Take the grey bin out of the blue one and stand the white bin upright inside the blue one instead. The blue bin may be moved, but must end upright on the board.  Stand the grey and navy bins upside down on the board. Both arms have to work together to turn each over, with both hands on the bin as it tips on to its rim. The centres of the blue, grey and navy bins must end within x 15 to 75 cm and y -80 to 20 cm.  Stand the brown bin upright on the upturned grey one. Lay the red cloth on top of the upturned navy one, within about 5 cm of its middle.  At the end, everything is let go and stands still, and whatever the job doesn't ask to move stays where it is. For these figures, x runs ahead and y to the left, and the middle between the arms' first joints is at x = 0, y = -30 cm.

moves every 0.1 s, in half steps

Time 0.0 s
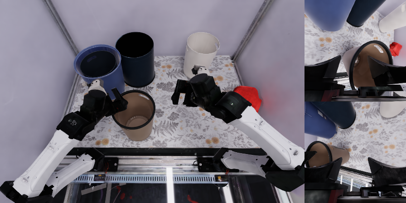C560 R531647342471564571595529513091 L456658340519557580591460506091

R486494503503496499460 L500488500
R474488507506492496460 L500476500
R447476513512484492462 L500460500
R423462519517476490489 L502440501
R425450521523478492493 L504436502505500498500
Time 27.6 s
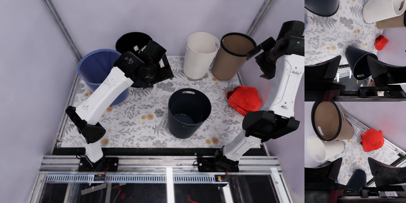C560 R618635373530580552555531422090 L507641360531577556589456511090

R442528435494506552500 L511534520466492462500
R450524447495506545500 L514530514470496466500
R449526445493508549500 L514538514467494465500
R445530443492510553500 L514544514463494463500
R439540437489514558500 L517554511458492459500
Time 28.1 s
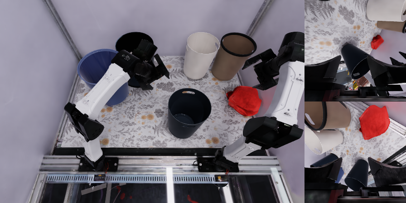C560 R611642361511588546543537418090 L505649364539581543581447527090

R436540433486516561500 L515562510455490458500
R437538438486518561500 L521564502453490457500
R436536444486520561500 L526562493453492455500
R438538447485522563500 L529558486453494455500
R436536450483522562500 L530556480452494454500
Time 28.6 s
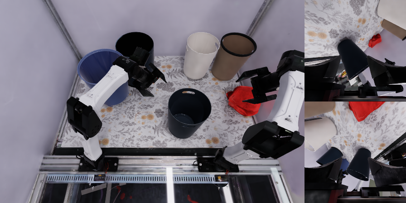C560 R602651349488593535522537410090 L505664364551583523567445550090

R437534453483524562500 L529550471452494454500
R436532457483524562500 L530548464452494454500
R436532457481524562500 L531546456452496454500
R435530458481526562500 L531538450452496454500
R436528461480526561500 L534526449452500453500
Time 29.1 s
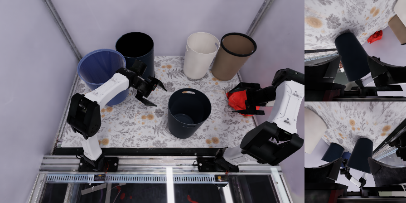C560 R593662339465590526501528404090 L508678356564576503554452569090

R435526463480528561500 L532520448451502450500
R436524466479528563500 L533514451453504451500
R436522467479528563500 L531516450451506450500
R437520468477530562500 L527512455455506456500
R437518470477530562500 L526514457457508461500
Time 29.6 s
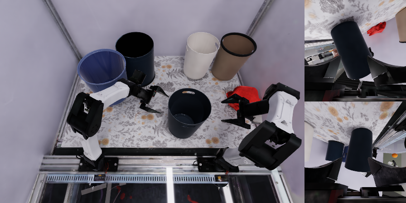C560 R583671331443580519483511402090 L512682349579560488543458580090

R438518473477532562500 L521514465465508469500
R439516475475532561500 L516516470469508475500
R442516479476534559500 L510516476475508481500
R447514483477534556500 L507516477479508487500
R462502493484530545500 L503516477482508491500
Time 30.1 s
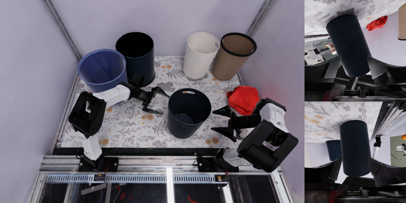C560 R573679323426565516471490405090 L515682347585551484539460583090

R468496500487528542500 L501518477481508492500
R472494504489526539500 L500520478483506493500
R471496501487526538500 L500522478483506493500
R477492504486524533500 L499520480484506496500
R484490507488522530500 L500512485489506495500
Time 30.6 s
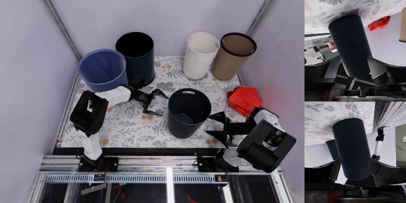C560 R567683319418554518466478409090 L515685345585548480540464584090

R486488507489522528500 L501498492495504496500
R490486509489520526500 L500494494
R492482510491516522500 L501496498
R495480507489514521500
R495480507487514521500
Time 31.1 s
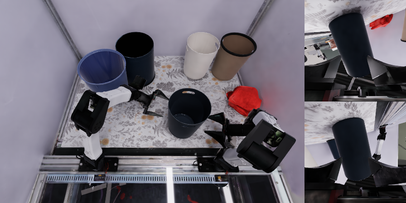C560 R566684319417552521463478410090 L515685344586546477541465584090

R495478507487514521500
R493478506487514521500
R494480504488512519500
R494484504491508516500
R497490503494504510500
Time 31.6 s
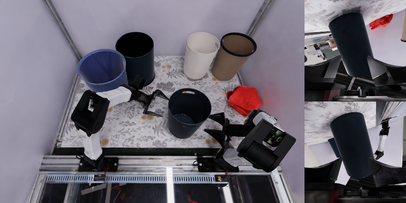C560 R565682320415547523460472413090 L515685344586546477541465584090

R497494501498502506500
hold
hold
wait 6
R490498509499500502500 L513492494
R479496520496502505500 L529484488
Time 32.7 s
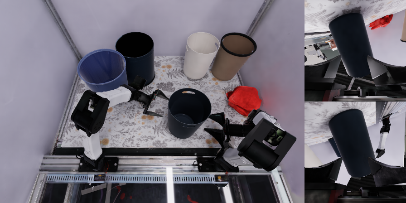C560 R565681320414545524460469414090 L515685344586546477541465584090

R468500520495504507500 L537484483
R463506517497506507500 L540482482
R471506514501508507500 L536478480503502497500
R479500515503508508500 L532476474502504494500
R486490518507506509500 L534470453500514489500
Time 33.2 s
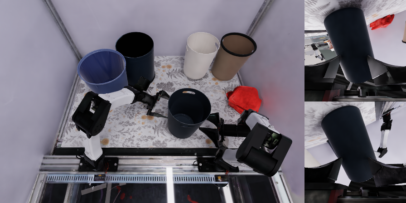C560 R559682321412542523461464415091 L520684342585547478540467585091

R488482519508506512500 L542464429500524483500
R488480519507506514500 L545460421501530481500
R486478518507506514500 L548458414499532480500
R489464521509508521500 L545440417498532473500
R491448527511510526500 L541422420497532464500
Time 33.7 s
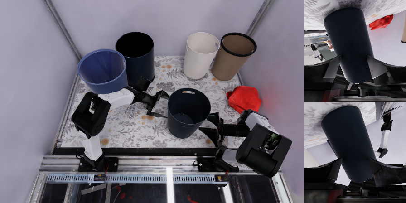C560 R558682321412542523460464415091 L520684342585547479540467586091

R491442527510508528500 L540416417495534464500
R492438525510508528500 L541410415496534462500
R494434521513506527500 L540402413499538461500
R491434516514504523500 L537398409500540457500
R489434511520502521500 L536396407510542454500
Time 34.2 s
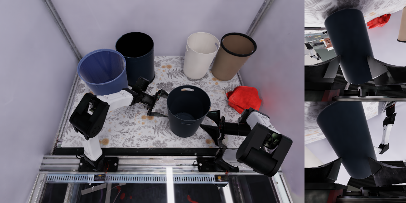C560 R559676323411535527460465415092 L521681343588544481534468588091

R489438506524502516500 L532398405519544454500
R487440501533500514500 L528396404531546450500
R484438496541498510500 L526394403543548446500
R484444496552496506500 L525400402555546445500
R484452496558494502500 L523406401561546445500
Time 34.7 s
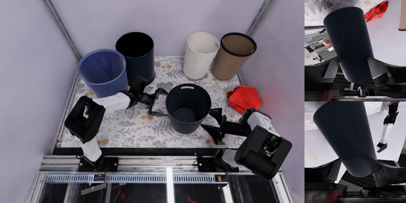C560 R558671323410529532461480410092 L520675342592536487530453583091

R484458496562492497500 L522414403569544446500
R486462498566492497500 L521420405573544448500
R485462500567492495500 L519428406577544449500
R486462503569490496500 L516434407578542452500
R483464504569490496500 L513440408581542455500
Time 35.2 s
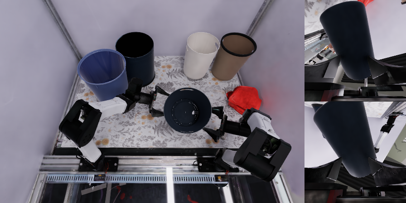C560 R557668322410524536466513407092 L519668340597524493523427564092

R483462504571488494500 L511444409583540456500
R483462504571488494500 L512452412584540458500
R481462503571488494500 L511458414586538459500
R481462503569486494500 L510464418587538462500
R480462502569484494500 L509470419586536464500
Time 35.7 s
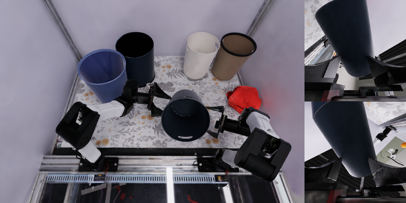C560 R556666323409518538474548416092 L517663338599512495513407534092

R480462502568484493500 L509476424586534468500
R480464502568484493500 L511484431586530470500
R480466502566484492500 L512492438585526472500
R479464504565484494500 L515496448582522473500
R479464504565484494500 L517500459582516473500
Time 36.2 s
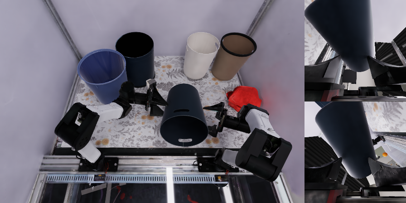C560 R554664323408515536487575436092 L515660333599503488503400499092

R477464504562484495500 L519498469582512473500
R477464504562484495500 L522498477582508473500
R476466501562482495500 L523494486582506473500
R477466497563482493500 L527490492583506471500
R476468495563482493500 L529486499584504469500
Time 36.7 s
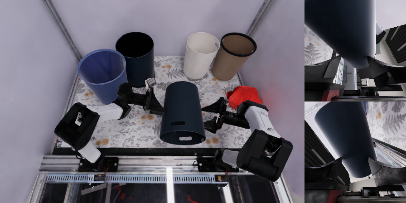C560 R553663324406514532503594467092 L513661330598500480492408463092

R477474493561482493500 L532486502584504467500
R478476491562480491500 L534484507584504467500
R480476492565480490500 L536486508586504468500
R481476494565480488500 L537488509588504469500
R484480496563482489500 L541488510586506468500
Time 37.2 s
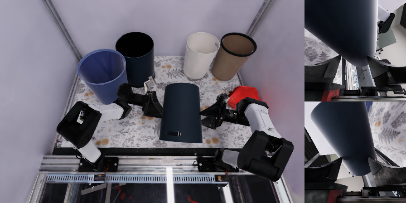C560 R552662324405515528516599501092 L513663329596499473481427434092

R487482499563484489500 L543486511584508469500
R490484498563486489500 L548486509584512469500
R492486499564488487500 L549484507582516468500
R496488500565490488500 L551486501582520468500
R497492503566490486500 L552486493580522468500
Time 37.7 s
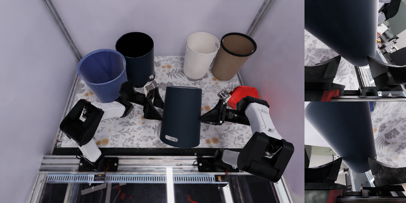C560 R552663322405518527526591533092 L514665331594501467470456415092

R501492507569492485500 L557486488581526466500
R504494510569494485500 L559488483579530465500
R508496512571496484500 L564490476577536464500
R512498513572496482500 L567492469575540464500
R512500513571496479500 L570496460573544463500
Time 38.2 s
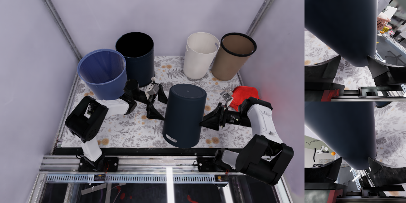C560 R554665321407523528536571560092 L519668334591502459460491409092

R514502514570496477500 L573500452571548464500
R511504511565500472500 L574506446566550466500
R510506513560502470500 L575512442561550467500
R504510517550502477500 L570520440550546473500
R500512522543500485500 L568526439539542477500
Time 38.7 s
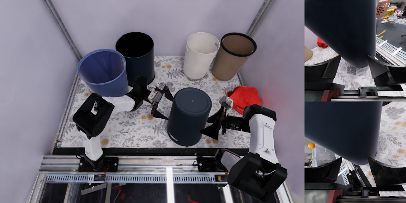C560 R558671317414539533549544575092 L525672335585505448449524418092

R494510530532498496500 L560526438528536483500
R491504533530498501500 L555524438520534487500
R486498535528498505500 L551520439517532490500
R482494538527496507500 L548516440515532491500
R483494536524496505500 L543514446512528492500
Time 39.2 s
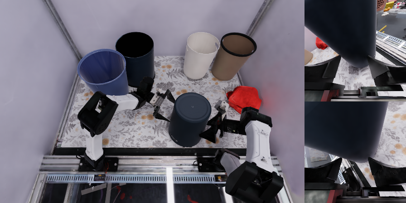C560 R559679316419548534554537576092 L527679335583508445446531422092

R483494536521496506500 L542510450511526494500
R484490534521496506500 L539506451511526494500
R486486533521496506500 L538502453509524495500
R487484532519496508500 L535498456509522495500
R488486530517498507500 L532502459506520496500
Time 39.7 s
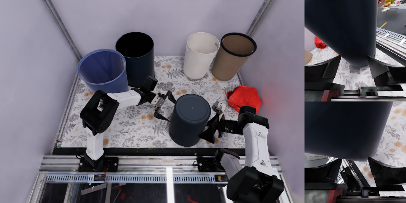C560 R559682317422553533555535576092 L528682336582512445444532424092

R489490528515498506500 L528504462506518496500
R489492526513498505500 L528506464503518497500
R489488526512498507500 L526506463503518497500
R491486527513498510500 L526506463502516496500
R489482528513498510500 L525504460500516496500
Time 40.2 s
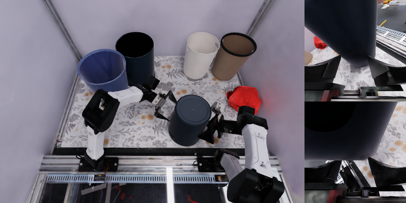C560 R559684316423555532556534576092 L528682336581514444442534426092

R489482528515498510500 L524504462500516496500
R489480528515498510500 L524504462500514496500
R489480528515498510500 L524504462498514495500
R489480528515498510500 L524504462498516495500
R489480528515498510500 L524504462499516493500
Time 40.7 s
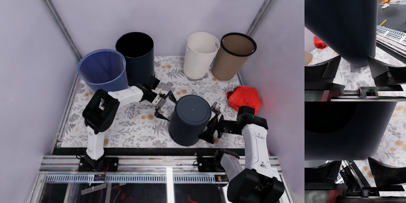C560 R559684316423555532556534575092 L528682336581515444442534426092

R492480520510498506500 L518500471500510496500
R495480513505500504500 L512496481501506498500
R497480507500500500500 L506494490502502501500
R501480503495500496500 L503490499504498502500
R510478496 L494488504
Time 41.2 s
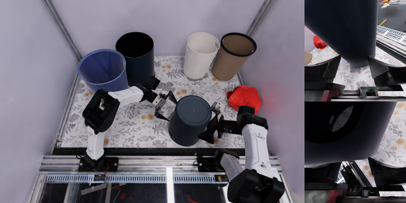C560 R559684316424557531557536574092 L528682336581515444442534426092

R520478493 L482488512
R527484492 L480488513
R530490490506498496500 L482486512
R548484504511494489500 L480494513
R568476519514492482500 L476502512
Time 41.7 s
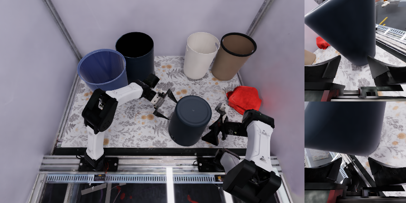C560 R563681313424557532559540570092 L526679337581517444442537428092

R577472529515490480500 L478504513495500502500
R573470543515488478460 L470494516492494510500
R564468550515488478460 L461482517490490515500
R563464562515490478461 L454468518490488520500
R549474550511494483488 L464466515494490515500
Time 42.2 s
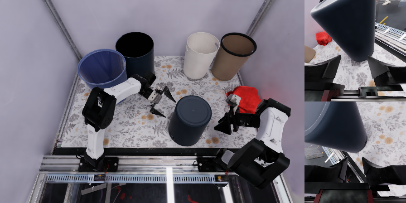C560 R575674322428561534561531573047 L522678341582521447443533425092

R537474558510496485492 L462450513496488516460
R529474568512496487500 L458442509496484520460
R529464587514498486500 L454426514497480524462
R530470581513500488500 L460430514496482520488
R521470586515504491500 L459432516494478519492
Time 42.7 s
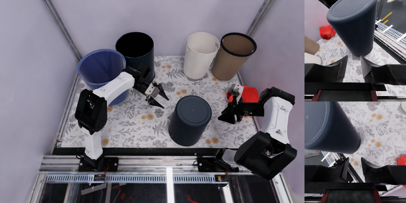C560 R579669330430563534561527575043 L516669344584529454446530421044

R512466593516504492500 L456444512489476521500
R505460605518504492500 L449446514486472524500
R507464595517504494500 L458452513488476519500
R503464598519508495500 L457448515491474518500
R500460601519508497500 L455448516489472517500
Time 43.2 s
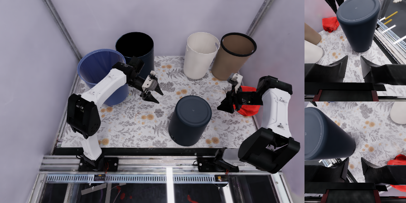C560 R578665343432563537563523574043 L509661347586537465455521413043

R493452614521506496500 L447446519489468517500
R496458600521506496500 L454450518490472513500
R497458604523508496500 L454452518491472511500
R492458605521508496500 L454454518491472511500
R489450618524508495500 L448452522490468513500
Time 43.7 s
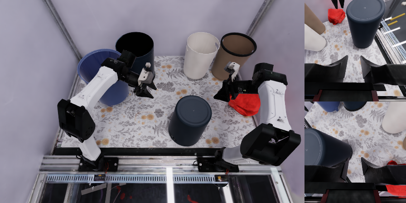C560 R575660354433561541564521574043 L503655350588542477467516407043

R494458605524506495500 L454458518492472510500
R495458604524510495500 L455456516492472510500
R491456607524510495500 L454456514492470510500
R486448620526510493500 L449454520492466510500
R489452608526508493500 L455460516493472508500
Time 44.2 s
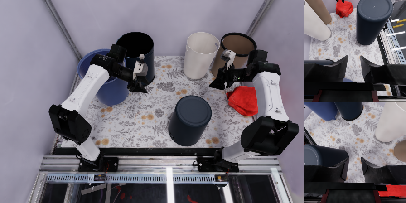C560 R571654369434559546566518573043 L494648355588547492485512402043

R489454608528510494500 L455458516493472506500
R486452609528512496500 L455460516493470506500
R479444621530512495500 L449460520493466508500
R484448608530510495500 L455464514493472506500
R483448610532512496500 L456460517496470505500
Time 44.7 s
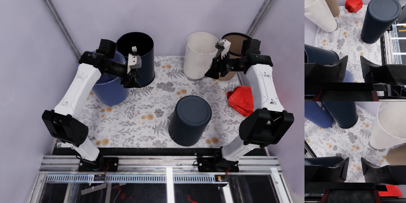C560 R567650382436557551569514571043 L486643359586551506501509400043

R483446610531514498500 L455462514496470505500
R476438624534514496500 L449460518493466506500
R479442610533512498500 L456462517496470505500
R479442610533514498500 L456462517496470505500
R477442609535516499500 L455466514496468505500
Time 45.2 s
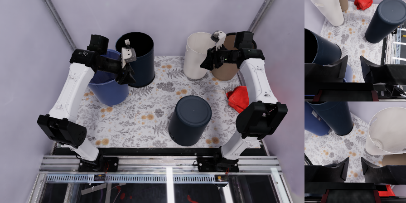C560 R562647395439554558573510568043 L479638363582554518517507402043

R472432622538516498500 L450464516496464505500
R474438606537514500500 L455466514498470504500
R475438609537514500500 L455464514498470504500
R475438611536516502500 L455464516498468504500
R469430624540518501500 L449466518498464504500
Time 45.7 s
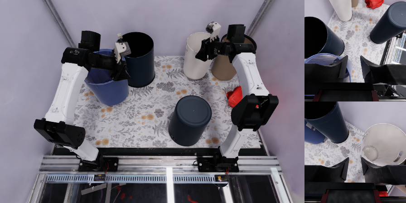C560 R557644409442549565577505564043 L472634366577556531534507406043

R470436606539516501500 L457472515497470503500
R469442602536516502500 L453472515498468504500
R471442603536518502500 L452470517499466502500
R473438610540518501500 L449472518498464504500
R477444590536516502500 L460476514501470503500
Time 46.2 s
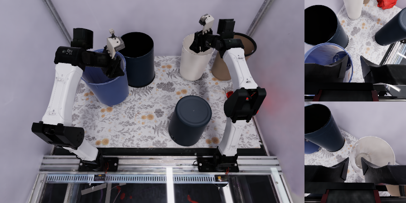C560 R552643423446544572580500559043 L464632369568559543550505413043

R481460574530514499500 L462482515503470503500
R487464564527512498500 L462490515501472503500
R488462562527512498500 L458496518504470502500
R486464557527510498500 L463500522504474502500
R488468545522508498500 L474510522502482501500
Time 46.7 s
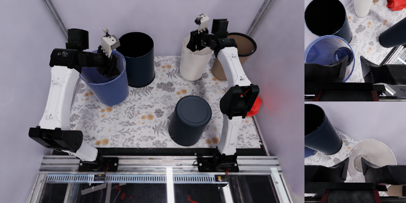C560 R549646428450544574582499557043 L459631370561561551561505421043

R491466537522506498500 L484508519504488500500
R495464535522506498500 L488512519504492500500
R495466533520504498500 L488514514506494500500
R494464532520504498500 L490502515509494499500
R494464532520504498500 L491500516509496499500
